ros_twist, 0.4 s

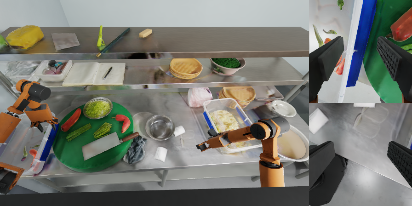R 387 -269 178, 34 18 -92, 46 -89 0, 72. L 502 552 147, 2 22 -98, 30 -93 -21, 49. Base. Camera 58 1 853, 66 -4 -75, -3 -100 2

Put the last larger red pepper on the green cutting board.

right_twist: {linear: {x: 0.000, y: 0.000, z: 0.000}, angular: {x: 0.00, y: 0.00, z: 0.00}}
right_gripper: {position: 0.072}
left_twist: {linear: {x: -0.171, y: 0.200, z: -0.002}, angular: {x: -0.42, y: -0.12, z: 1.09}}
left_gripper: {position: 0.050}
cmd_vel: {linear: {x: 0.000, y: 0.000}, angular: {z: 0.002}}
